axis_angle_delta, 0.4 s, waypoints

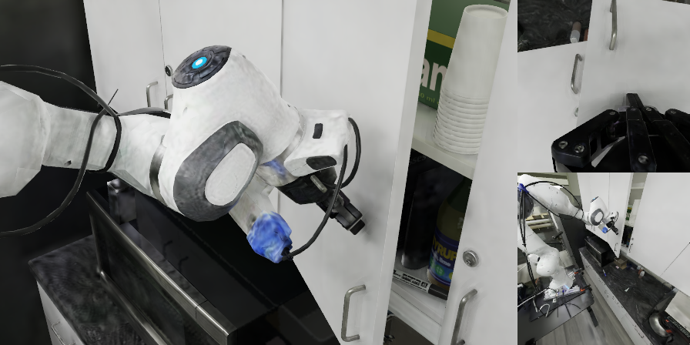R 620 7 732, 60 -10 -80, 14 99 -2, 1. Camera 110 -517 1281, 47 70 -54, 83 -56 0

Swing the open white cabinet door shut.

position: 6.3 -0.7 -0.2; rotation: 0.10 0.03 0.99 7.3; gripper: 0.0
